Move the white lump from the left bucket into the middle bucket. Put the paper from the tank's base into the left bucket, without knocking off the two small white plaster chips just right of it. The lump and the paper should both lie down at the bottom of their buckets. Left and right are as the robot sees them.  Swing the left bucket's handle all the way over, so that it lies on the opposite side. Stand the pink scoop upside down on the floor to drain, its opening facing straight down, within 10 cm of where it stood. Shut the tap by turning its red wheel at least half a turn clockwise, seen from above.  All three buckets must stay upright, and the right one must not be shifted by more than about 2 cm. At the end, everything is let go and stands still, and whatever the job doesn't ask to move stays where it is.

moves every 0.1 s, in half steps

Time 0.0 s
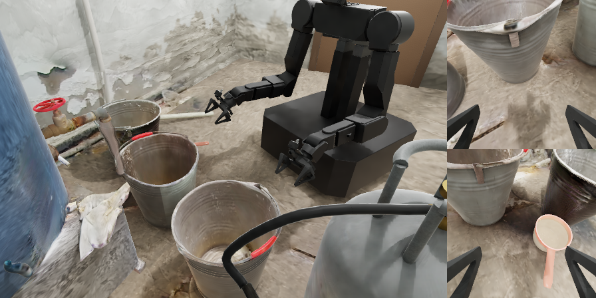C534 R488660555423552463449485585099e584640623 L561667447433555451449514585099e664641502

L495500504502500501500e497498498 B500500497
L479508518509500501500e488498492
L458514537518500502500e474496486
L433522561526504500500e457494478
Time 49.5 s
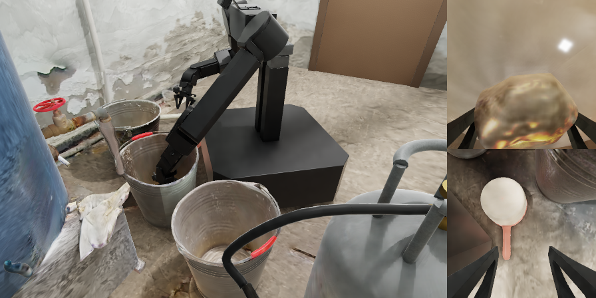C534 R447672601475587458414500551059e522610659 L445727477504599486566508575095e474611463

L508510501498502500509
L509510504
L509508506
L506504503
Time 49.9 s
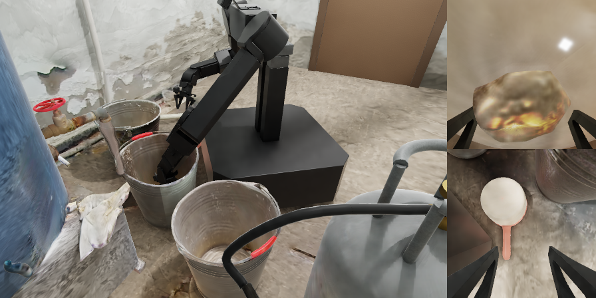C534 R447672601475587458414500551059e522610659 L446728477504599485567508574099e474611464

L500484502
L500466502
L499432516504500499500
L485400514504498503500
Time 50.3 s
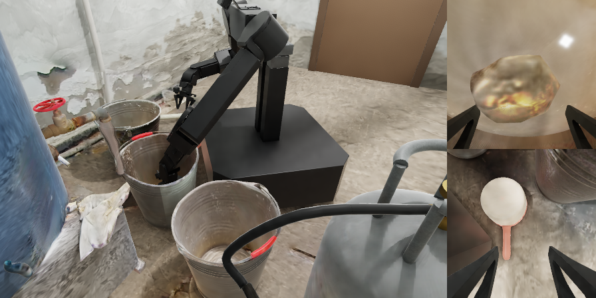C534 R447672601475587458414500551059e522610659 L448721478506598482565509575099e475608457

L482376519508484510500
L499370530514474511500e522442398
L522374536519472507500e536450401
L521374530518472511500
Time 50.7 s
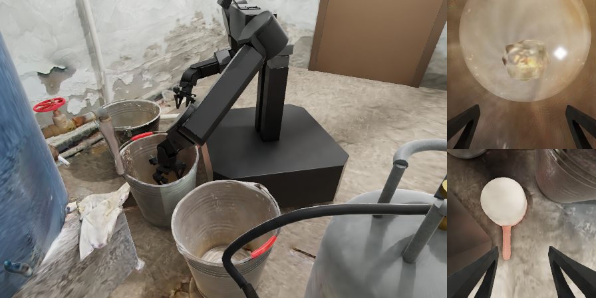C534 R447672601475587458414500551059e522610659 L449699479502599486547511587099e478598439

L520370526518474511500
L518366522520476512500
L526368513518478511500
L533372508518480511500
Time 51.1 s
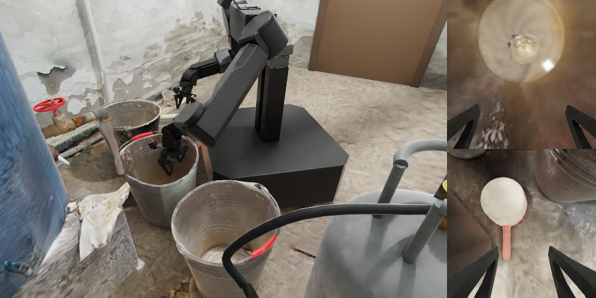C534 R447672601475587458414500551059e522610659 L454677479497600495528506596099e486590426

L535372506520482514500
L538372503518482513500
L529380483516478515500
L521386463513476517500
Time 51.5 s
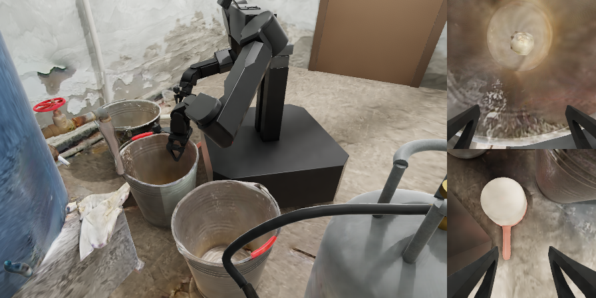C534 R447672601475587458414500551059e522610659 L461656476489599502511499599099e497582415

L502420441506476513500
L493452436500478510500
L484468432498478510500
L489478457499486506500
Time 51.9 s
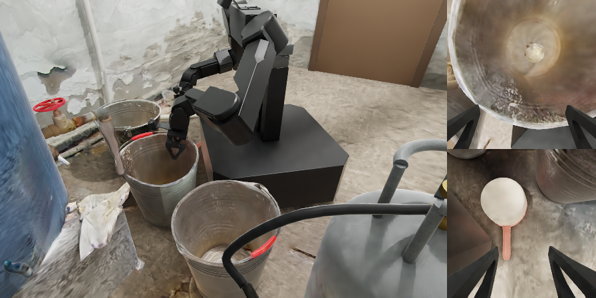C534 R447672601475587458414500551059e522610659 L459647464481598501496499600099e507576408

L494484446497482504500
L489486439497480506500
L486484418495474507500
L497490440497482504500
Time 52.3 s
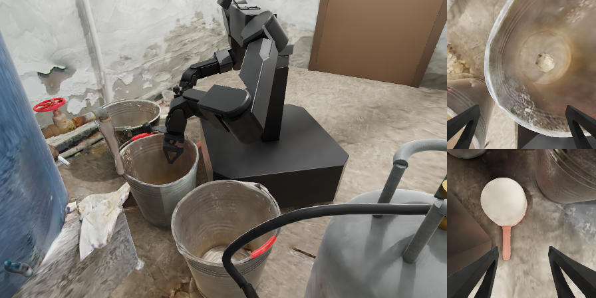C534 R447672601475587458414500551059e522610659 L456644453476597496484500599099e513572405

L496488444498482502500
L493484438500478502500
L484478418497474508500
L493486440495482503500
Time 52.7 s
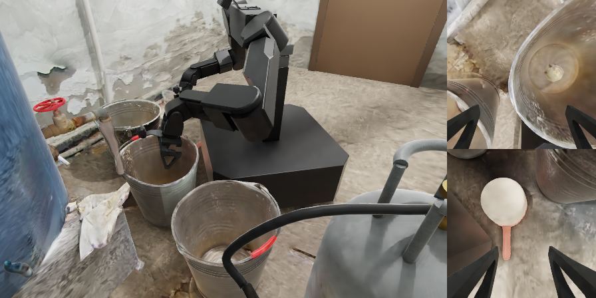C534 R447672601475587458414500551059e522610659 L454642442473596491471501596099e518569403

L496486446498482500500
L489478439500478502500
L482468421497472504500
L489474439497480504500
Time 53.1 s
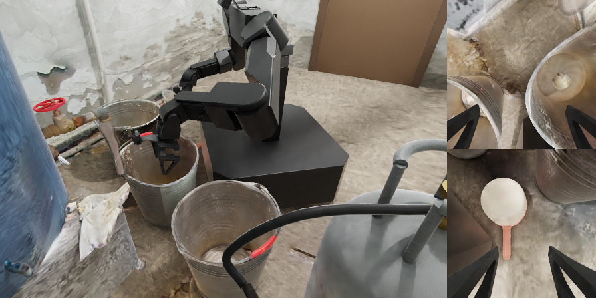C534 R447672601475587458414500551059e522610659 L452640432475596487459502591099e521567402

L483468446499482504500
L479458439502478502500
L472448422501472504500
L480460442499480506500
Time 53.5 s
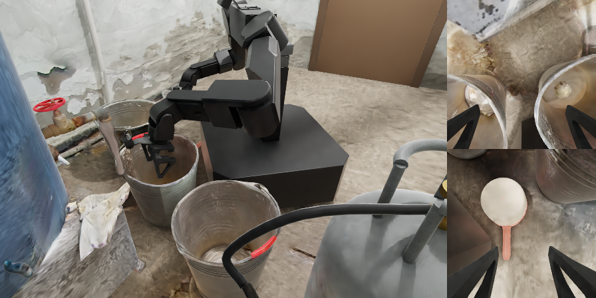C534 R447672601475587458414500551059e522610659 L449635422477596484448501585099e522564401

L480452433500476502500
L474436418504466499500
L458416393504458503500
L460416395506458499500
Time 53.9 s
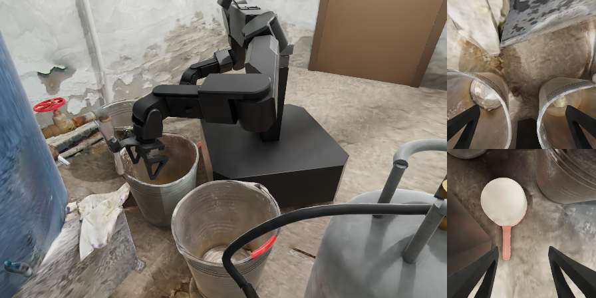C534 R447672601475587458414500551059e522610659 L445624407484597483430501572099e521560401

L463418400506458499500
L457416399504460499500
L469440423505470497500
L477452437502474500500
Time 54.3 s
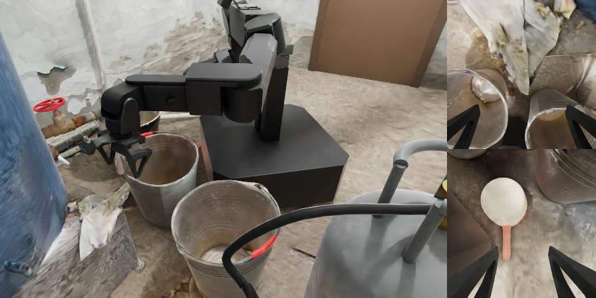C534 R447672601475587458414500551059e522610659 L439611391490598485415499553099e516554402

L490474466500486500500
L495486485
L496492499
L496490501
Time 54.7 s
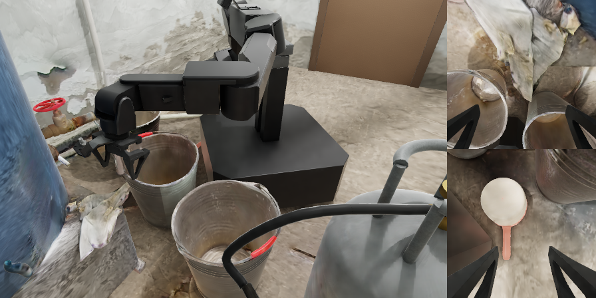C534 R447672601475587458414500551059e522610659 L438610388491598484413500549099e514553402

L496490501
L496490501
L496492501
L498494500
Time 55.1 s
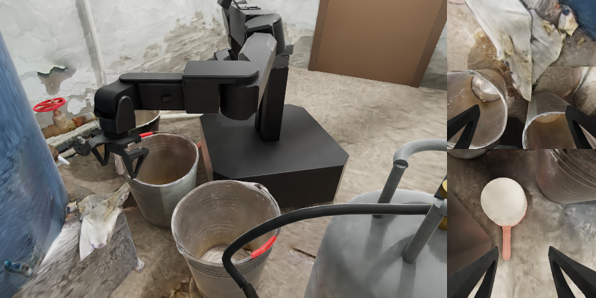C534 R447672601475587458414500551059e522610659 L438609388490598484413500549099e514553402

hold
hold
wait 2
L495512495500504500496
L490526488
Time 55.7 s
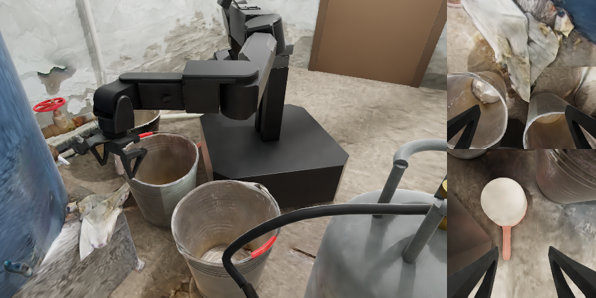C534 R447672601475587458414500551059e522610659 L437609387489598484414499551098e514553402

L491552484502502498500
L498570487505500497500
L505558493505498495500
L503542494504496499500e491508503
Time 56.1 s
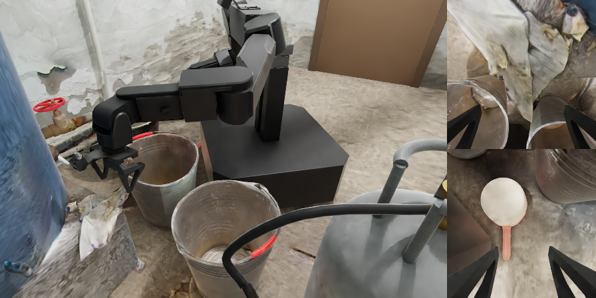C534 R447672601475587458414500551059e522610659 L435618385489598483415500553095e511556403

L501536496e493506503
L505536495
L503532496
L506536499505498495500
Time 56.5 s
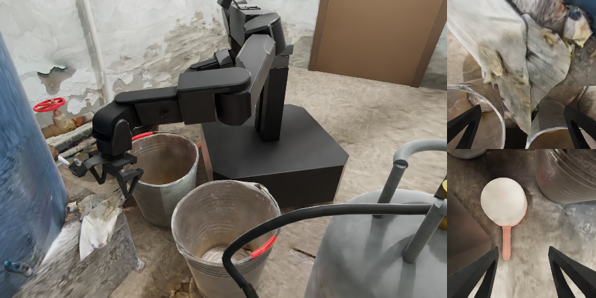C534 R447672601475587458414500551059e522610659 L434622384489598483415499553095e510557404

L508532499505498497500
L506528499
L510532500
L508532499
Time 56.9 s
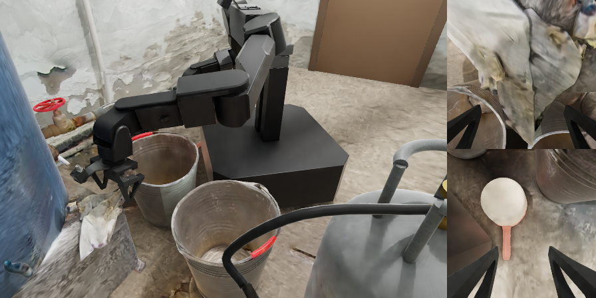C534 R447672601475587458414500551059e522610659 L434625383489598483415500553095e509559404

L506524501
L506518503
L506512503
L506512503
L506512503
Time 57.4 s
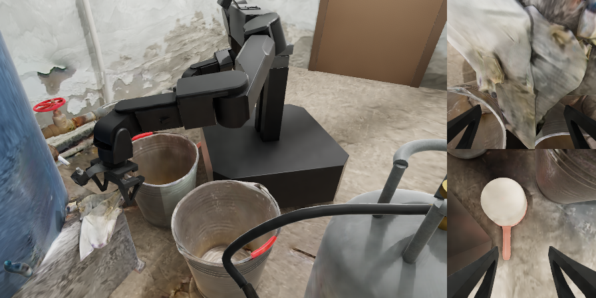C534 R447672601475587458414500551059e522610659 L434627383490598483415501553095e509559404

L506512503
L504508501
L502504502
hold
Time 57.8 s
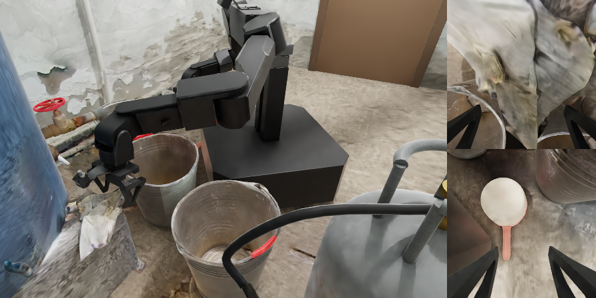C534 R447672601475587458414500551059e522610659 L435628383490598484415500552095e509560404

hold
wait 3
L500500500500500500495
L500500500500500500495
L500500500500500500492
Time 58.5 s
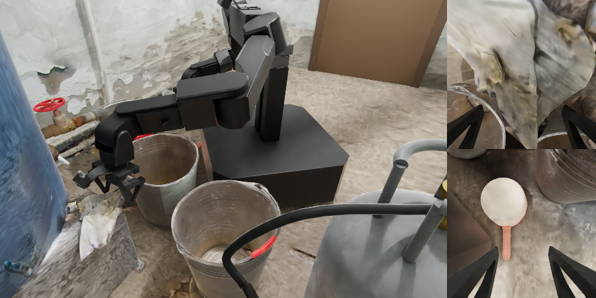C534 R447672601475587458414500551059e522610659 L435628383490598484415500552091e509560404

L500500500500500500492
L500500500500500500492
L500498500500500500492
L500498500500500500492
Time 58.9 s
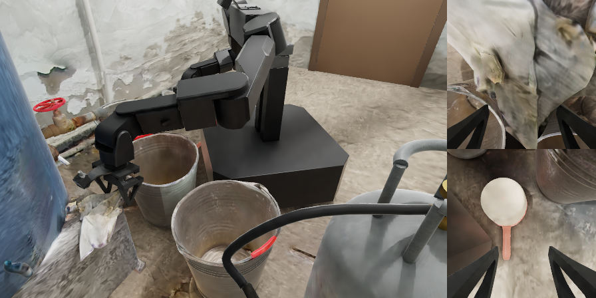C534 R447672601475587458414500551059e522610659 L435628383490598484415500552076e509560404

L500498500500500500492
L500498500500500500492
L500498500500500500492
L500498500500500500492
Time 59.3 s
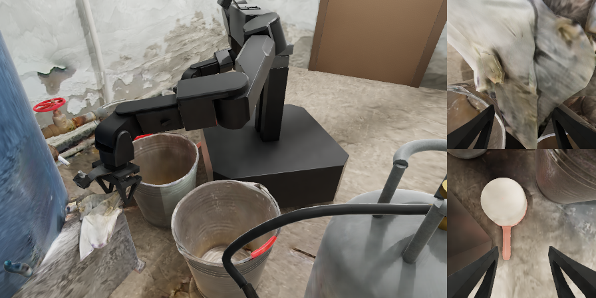C534 R447672601475587458414500551059e522610659 L435628383490598484415500552063e509560404

L500498500500500500492
L500498500500500500492
L500498500500500500492
L500498500500500500492
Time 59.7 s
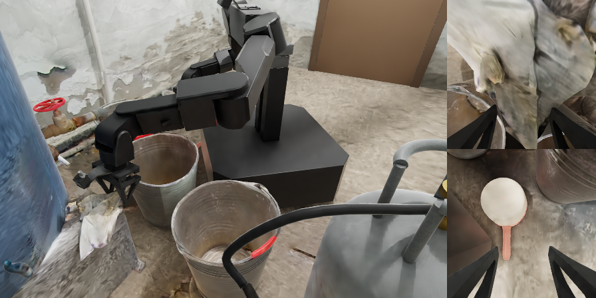C534 R447672601475587458414500551059e522610659 L435628383490598484415500552059e509560404

L500498500500502500492
L500498500500502500495
L500498500500500500506
L502490500
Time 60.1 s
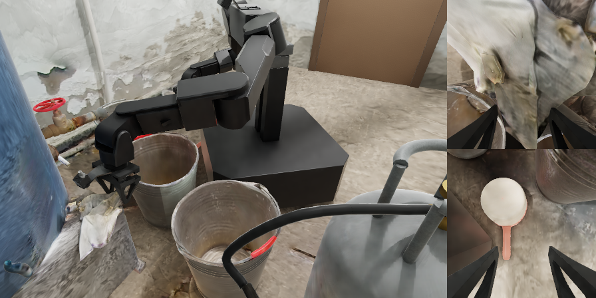C534 R447672601475587458414500551059e522610659 L435628383490598485415500552058e509560404

L502482500
L506468499
L502450502
L508424499495502503500
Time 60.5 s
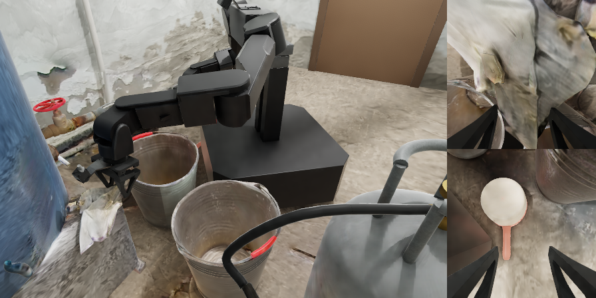C534 R447672601475587458414500551059e522610659 L435623385491599487414499552058e510558404

L516416499
L514428501493502503500
L512444500495502503500
L508472501
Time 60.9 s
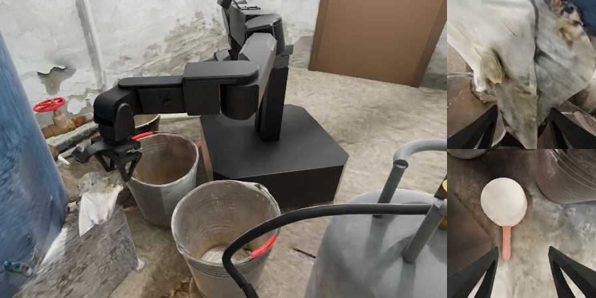C534 R447672601475587458414500551059e522610659 L438612386490599487415498552058e514552402

L503484494
L503492492
L503492494
L503492494
L503492494
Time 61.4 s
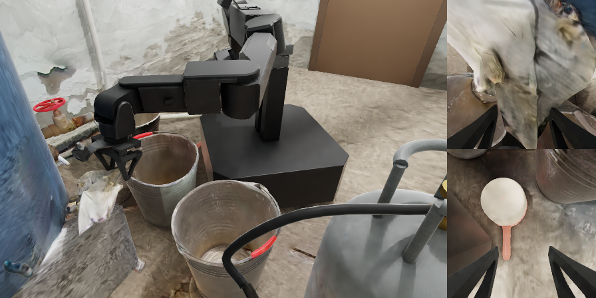C534 R447672601475587458414500551059e522610659 L438611386490599486415499552058e515552402

L503492494
L501494494
L500496498
hold
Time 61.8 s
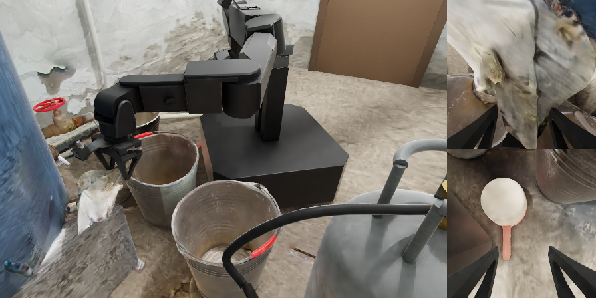C534 R447672601475587458414500551059e522610659 L438610385490598485415499552058e516552402

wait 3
L519504508500504500500
L538510515500506500500
L561518523502508498500
L571532535505510495500
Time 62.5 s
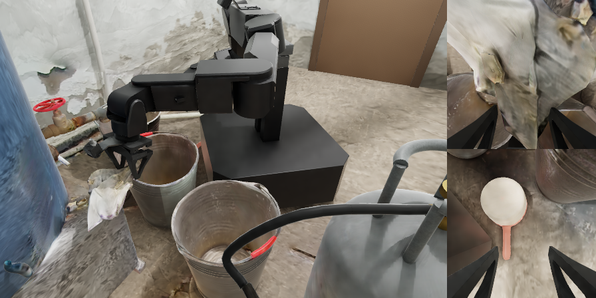C534 R447672601475587458414500551059e522610659 L444611387489598484416500555058e521551401

L573530537503510496500
L547518531504508499500
L549518531505508497500
L555520532504508499500
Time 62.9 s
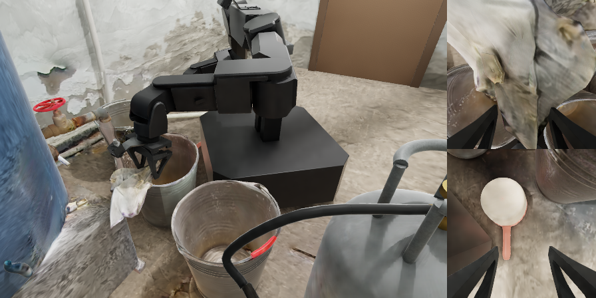C534 R447672601475587458414500551059e522610659 L457615392489598485420500560058e533550399

L573526536505510497500
L552518526503508496500
L550516529505508497500
L555520532504510499500
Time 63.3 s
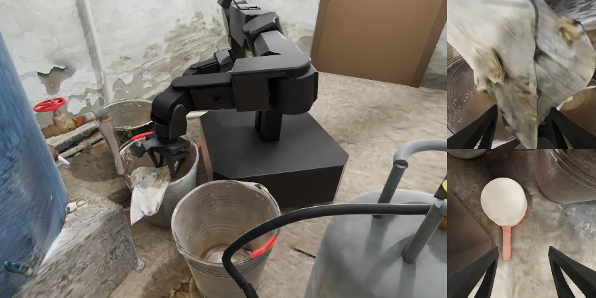C534 R447672601475587458414500551059e522610659 L467618396488598486423500564058e542547399

L575524534503510496500
L555516522503506496500
L554520528503508494500
L561524531505508497500
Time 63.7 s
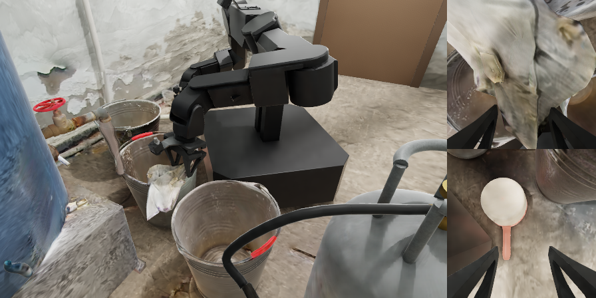C534 R447672601475587458414500551059e522610659 L477619400486598486427499568058e551543400

L581528535505508495500
L561522521503504492500
L556528526506508491500
L560536529505512495500
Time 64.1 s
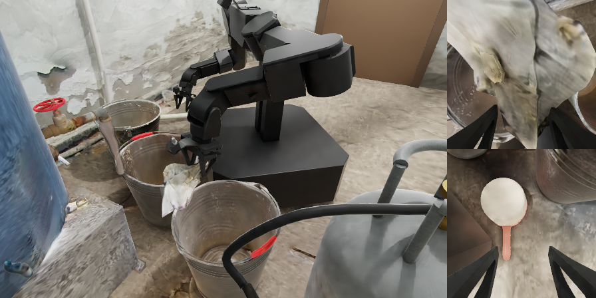C534 R447672601475587458414500551059e522610659 L487623404485598488432498573058e558538402

L584544532506510491500
L564530520504506491500
L553538520508510489500
L552552517508516491500
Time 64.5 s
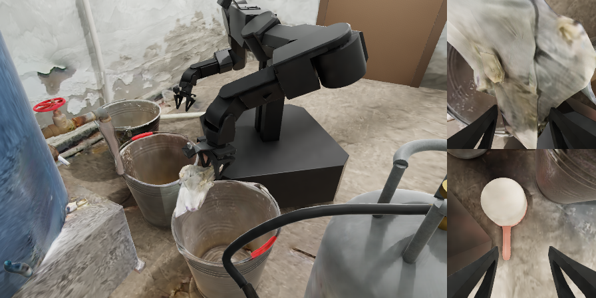C534 R447672601475587458414500551059e522610659 L497629408486599493439497579058e562534404

L572562507504514487500
L555544502504508491500
L542548493504508491500
L539562487504514491500
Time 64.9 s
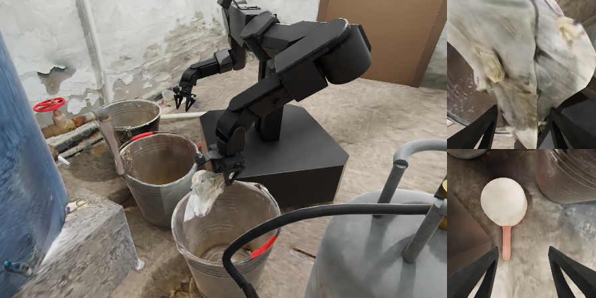C534 R447672601475587458414500551059e522610659 L504636411487599497447496585058e561533404

L551578487505516485500
L538558491504510489500
L530558491504510491500
L531568487504516489500
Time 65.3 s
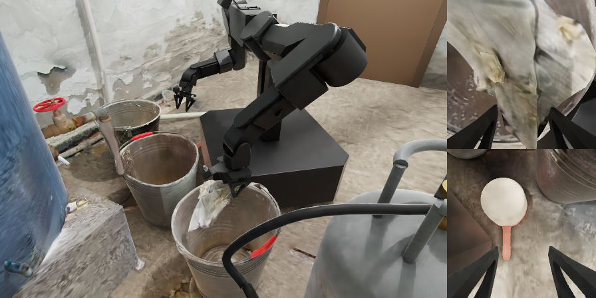C534 R447672601475587458414500551059e522610659 L510649410492600502458495591058e556536402

L539584487507518485500
L529560487504512489500
L530558481500508490500
L527570487501512492500
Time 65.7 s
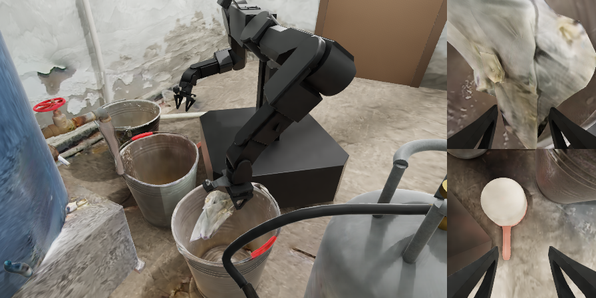C534 R447672601475587458414500551059e522610659 L513658409496600505467494594057e551542401

L536586492504514489500
L528562491504508491500
L525560484500506490500
L523570488499508492500
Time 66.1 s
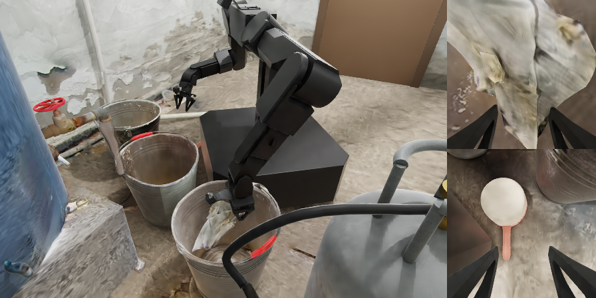C534 R447672600475587458414500551059e522610659 L516672409500600509475492596057e543551399

L525588494502508490500
L523564496501506492500
L521560486499502494500
L519570487
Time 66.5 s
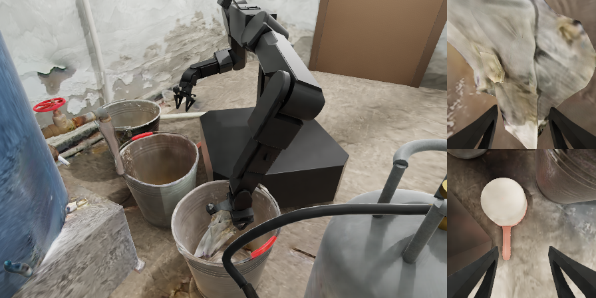C534 R447672601475587458414500551059e522610659 L517684409502599511479490597057e536561400

L522586490497502493500
L518564499499502494500
L517560495
L516570491
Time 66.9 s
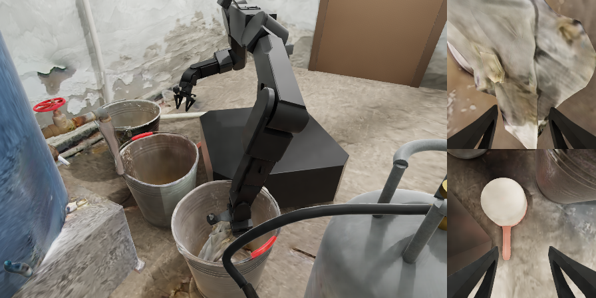C534 R447672601475587458414500551059e522610659 L518696409503599510481490598057e530571402

L520586491499496494500
L516564499
L516560489497498495500
L516568489
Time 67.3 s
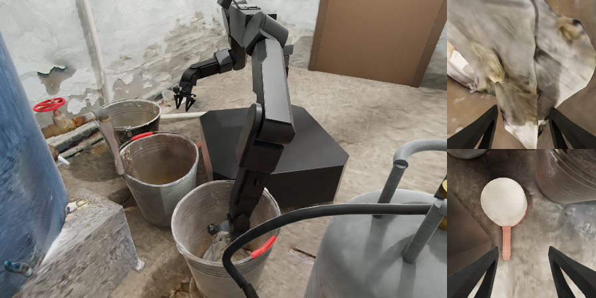C534 R447672601475587458414500551059e522610659 L518708409503599512481489598057e525583406

L519574487495496495500
L514566501
L513556494
L515546486
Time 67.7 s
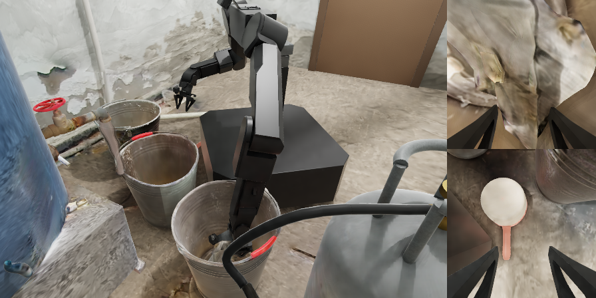C534 R447672601475587458414500551059e522610659 L519719409505599511481490598057e522594411

L514538490
L511522494
L513512496
L512508500500496498520
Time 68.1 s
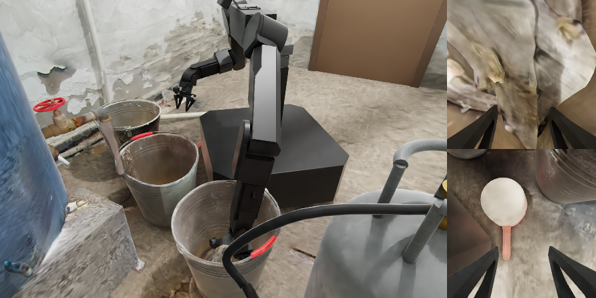C534 R447672601475587458414500551059e522610659 L520722408505599510481491598061e521598413

L512508502500496498520
L508508503500498500513
L499504506
hold
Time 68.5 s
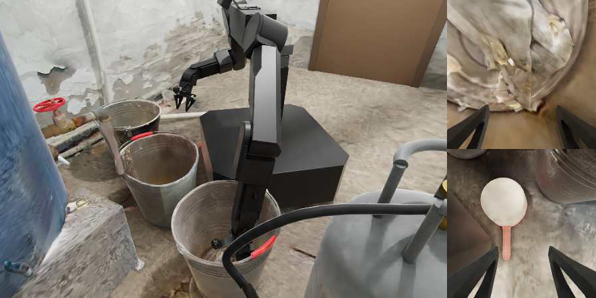C534 R447672601475587458414500551059e522610659 L521723408506599510480491598076e521599414

hold
hold
L502480500500500500495
L502460502500500500495
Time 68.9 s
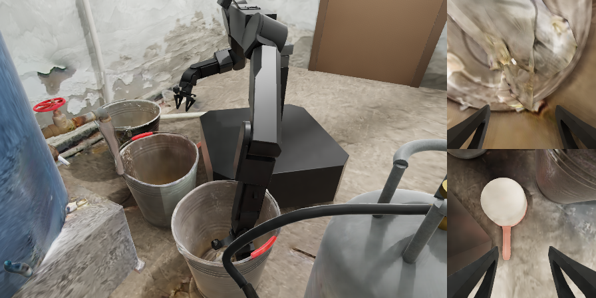C534 R447672601475587458414500551059e522610659 L522722408506599509479492597073e522596412

L497418508504502501494
L488388500
L481376503503500505500
L489380514505502505500
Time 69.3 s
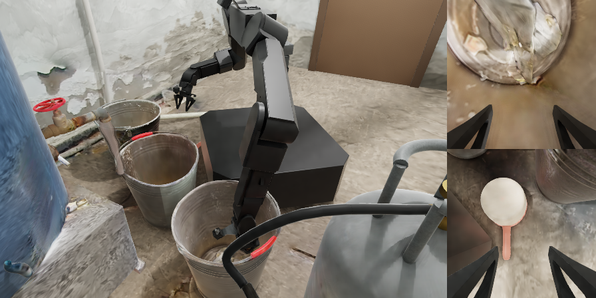C534 R447672601475587458414500551059e522610659 L523705405508599508477494597069e527581404

L489384514509500508495
L487382504508494510495
L494384477508486514492
L502388466509482516492
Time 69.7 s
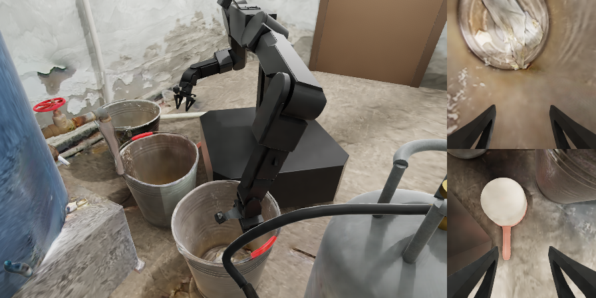C534 R447672601475587458414500551059e522610659 L524682404502599515472486595060e539558400

L511396449505476515492
L512400443503472517493
L513402439498472514495
L513400437492468511500
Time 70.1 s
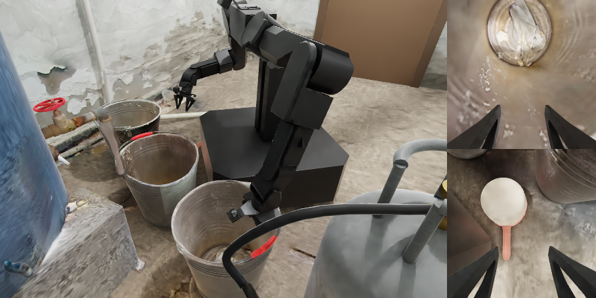C534 R447672601475587458414500551059e522610659 L529663392491598515453482587051e549542401

L510398443490468510500
L511398449488470508500
L504418464491476506500
L498436477495482507500
